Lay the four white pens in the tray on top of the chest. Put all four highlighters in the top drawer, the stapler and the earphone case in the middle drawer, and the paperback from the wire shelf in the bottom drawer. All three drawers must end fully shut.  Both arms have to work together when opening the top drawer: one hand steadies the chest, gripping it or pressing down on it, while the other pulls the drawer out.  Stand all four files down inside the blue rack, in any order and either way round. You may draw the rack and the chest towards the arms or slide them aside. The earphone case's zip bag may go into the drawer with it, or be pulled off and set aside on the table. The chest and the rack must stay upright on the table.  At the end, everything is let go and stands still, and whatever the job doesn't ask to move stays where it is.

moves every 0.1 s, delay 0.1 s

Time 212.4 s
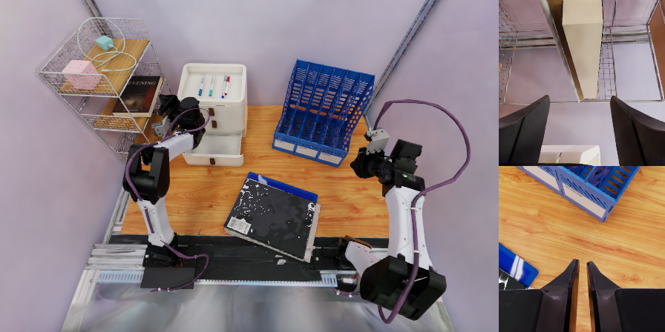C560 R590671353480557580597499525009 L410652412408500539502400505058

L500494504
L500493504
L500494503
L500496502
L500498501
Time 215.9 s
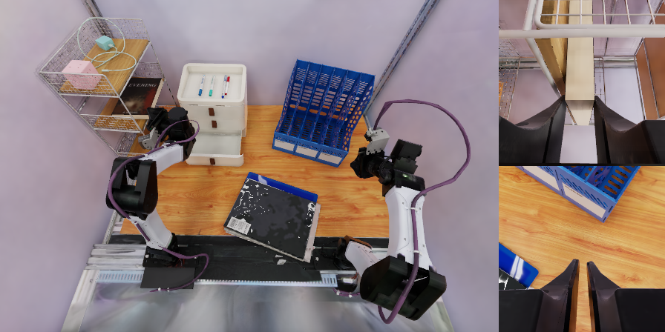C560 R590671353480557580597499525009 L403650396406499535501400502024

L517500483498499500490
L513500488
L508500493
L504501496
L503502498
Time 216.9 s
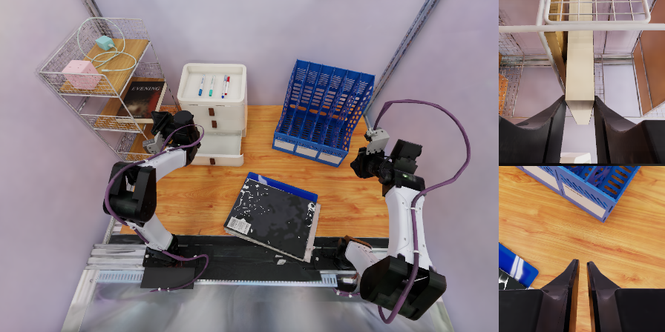C560 R590671353480557580597499525009 L407649392406500535501400502024

hold
hold
L500501500499500501519
L500501500499500501519
L500501500499500501518
L500498501
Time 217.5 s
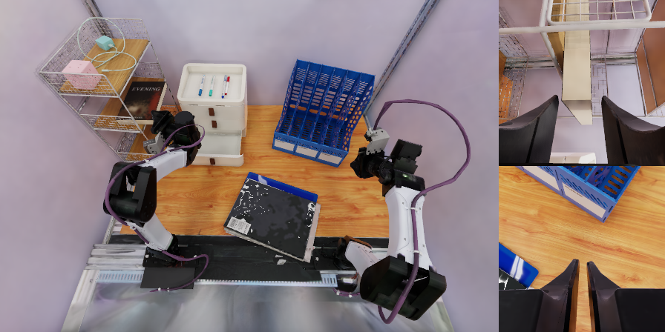C560 R590671353480557580597499525009 L407650391406500534503400506042

L499498502504500499500
L500499502503500499500
hold
L497502509
L495502516
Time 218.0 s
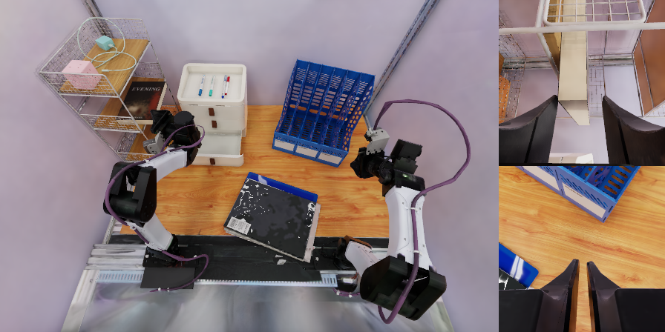C560 R590671353480557580597499525009 L407649391406499534502400504042

L493502523
L492500527
L489497528
L489496527
L492496521
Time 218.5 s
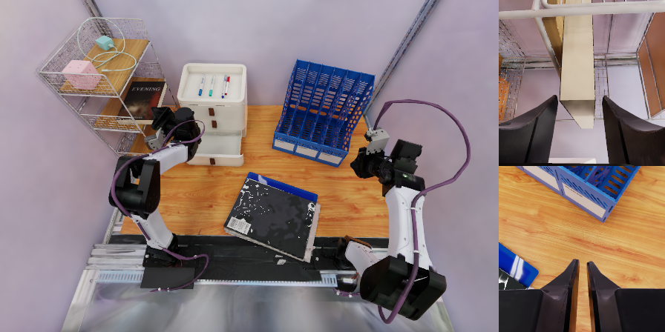C560 R590671353480557580597499525009 L405650397405499532502400504042

L495498515
L498500510
L498500509
L498500509500502500460
L498500508500502500460
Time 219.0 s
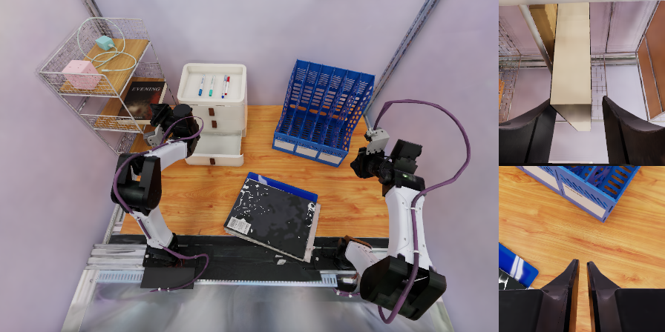C560 R590671353480557580597499525009 L405650400406499533502400503035

L498501505500501500472
L498500502499500500477
L498500502499500500477
L499500501499500500477
L499494500497500501490
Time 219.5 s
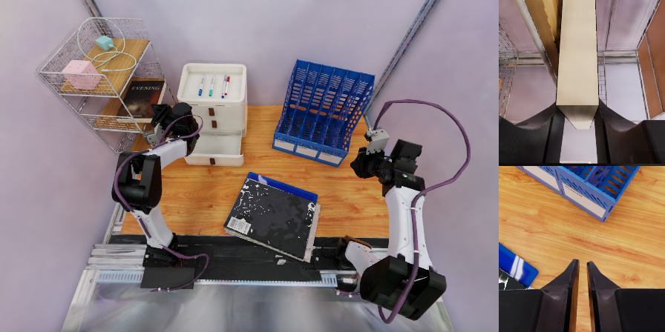C560 R590671353480557580597499525009 L404650401406499534501400502024

L499489500496500501490
L499481499496500501490
L499474498496500501490
L500466496
L501458494
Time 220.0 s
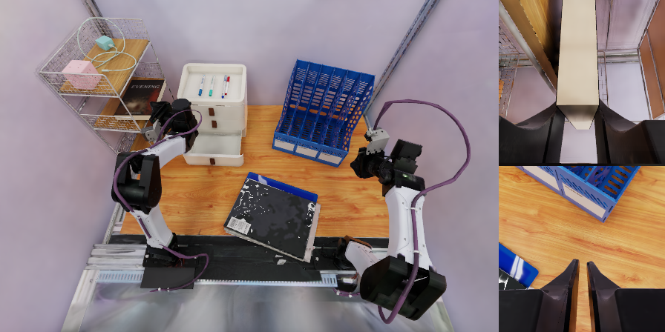C560 R590671353480557580597499525009 L404648403406500534502400507024

L501449493503500500490
L502439491508500499490
L502444490511500498490
L501448488514500497490
L500452485516499497490
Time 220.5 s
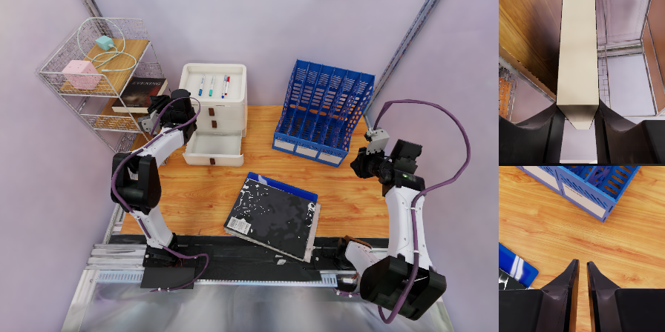C560 R590671353480557580597499525009 L404643406407502536504402518024

L499453484517498497490
L499454485518498497490
L499454485518498497490
L499456485518498497490
L499461487517498497490
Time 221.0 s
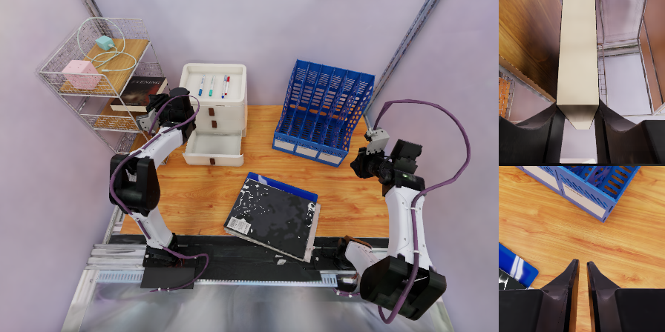C560 R590671353480557580597499525009 L404639404407502537504401516024

L499471491514497497490
L499485496509498498490
L501498502504499499490
L503506504
L503508505
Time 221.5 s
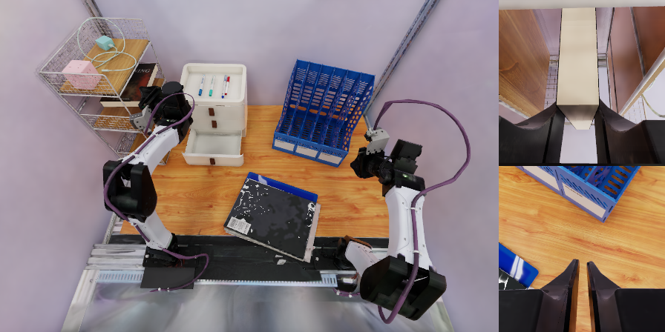C560 R590671353480557580597499525009 L403629401406499533502400503024

L503509505
L503510505
L503509505
L503509505
L502509505
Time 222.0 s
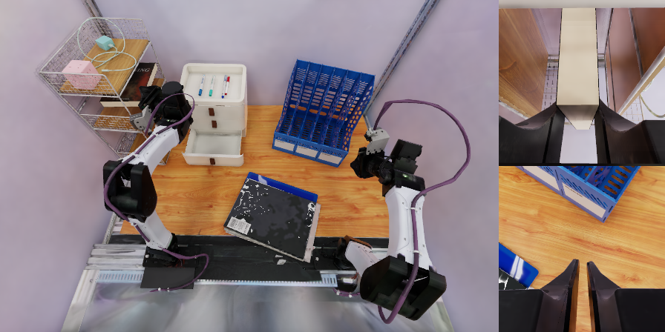C560 R590671353480557580597499525009 L403629401406499533501400502024

L501509504
L501507503
L501505502
L500503501
L500502500
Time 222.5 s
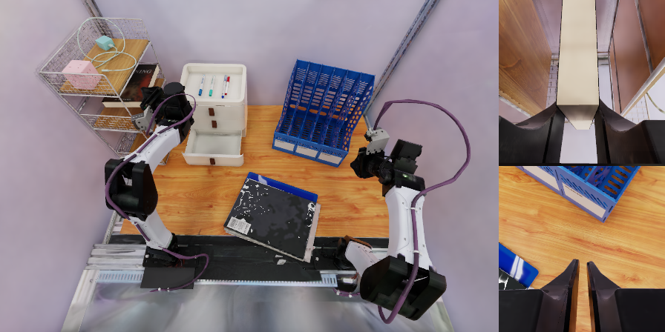C560 R590671353480557580597499525009 L403631402406500534502400503024

L500502500
hold
L500502499
L500502499
L500502499
L500502499
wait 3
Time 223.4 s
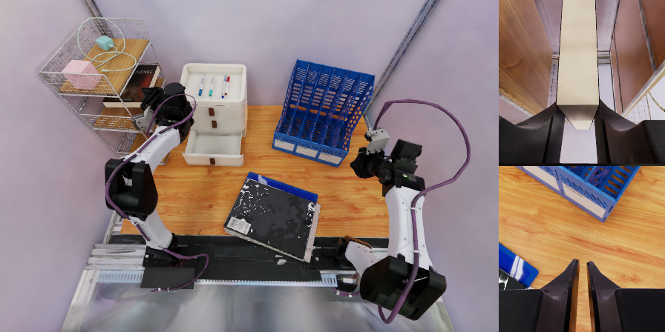C560 R590671353480557580597499525009 L403631402406500534502400504024

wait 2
L517499496501507500490
L534498492501513500490
L551497486501520500490
L560486481504524499490
L560478475504525498490
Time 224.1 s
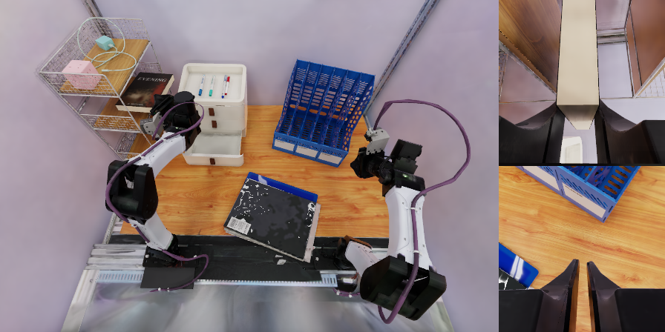C560 R590671353480557580597499525009 L415638401411502546504401511024

L556477472503523497490
L555481470500523497490
L556488469497523497490
L557492468495523497490
L557493467494523498490
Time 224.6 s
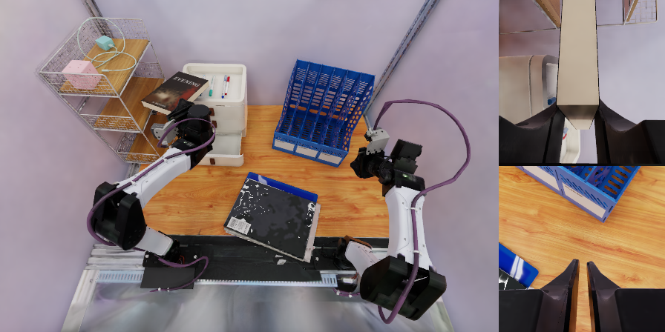C560 R590671353480557580597499525009 L443634390434506575506401512024

L557493467495523497490
L556491467495523497490
L553490467495523497490
L551488467495523498490
L534485474493522507490
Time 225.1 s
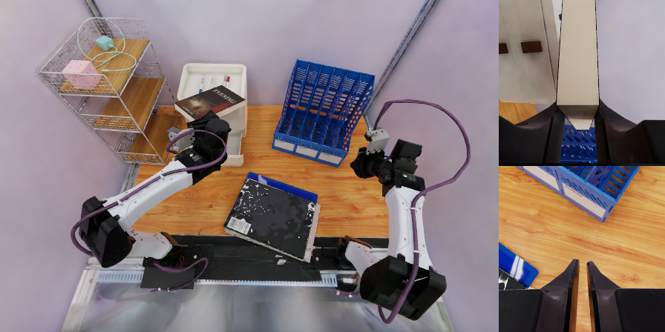C560 R590671353480557580597499525009 L466636379461515591511403521024

L519480481492520515490
L505480487490520524490
L502485489487521532490
L500492490485523536490
L497494491485523537490
